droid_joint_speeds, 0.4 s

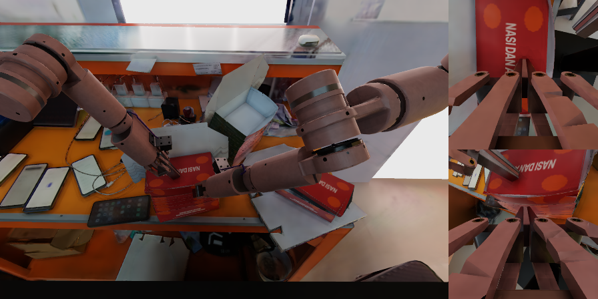R joints 9 89 12 -101 62 70 102, 326 63 174, 34 57 -75, 41 -81 -43, 0. L joints -25 60 6 -114 -101 61 -23, 385 130 167, 13 -31 -94, -97 -23 -5, 0. Torso joints 101. Base. Head 0 46. Camera 58 0 595, 69 0 -72, 0 -100 0

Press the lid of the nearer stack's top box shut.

[0.18, -0.15, 0.15, -0.22, 0.24, 0.15, 0.06, 0.73, -0.14, -0.03, -0.11, 0.07, -0.25, 0.17, 0.12, 0.82, 0.000, 0.000, 0.000, 0.000, 0.00, 0.00]
